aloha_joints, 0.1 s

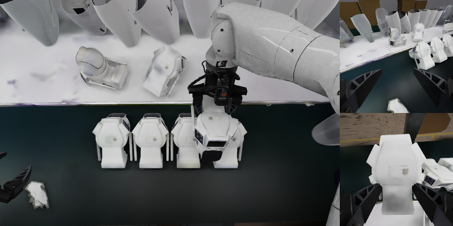R joints 18 -71 -47 -71 38 -56 77, 395 -128 193, -44 -1 -90, 3 100 -2, 65. L joints 123 -79 -152 -121 2 28 -83, 250 412 190, 73 -31 -61, -40 -92 -1, 90. Camera 156 -1 851, 34 0 -94, 0 -100 0
[2.152, -1.376, -2.660, -2.110, 0.037, 0.492, -1.450, 1.00, 0.313, -1.246, -0.827, -1.238, 0.658, -0.982, 1.339, 0.72]

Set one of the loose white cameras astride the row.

[2.152, -1.376, -2.660, -2.110, 0.037, 0.492, -1.450, 1.00, 0.296, -1.255, -0.827, -1.217, 0.655, -0.988, 1.337, 0.26]
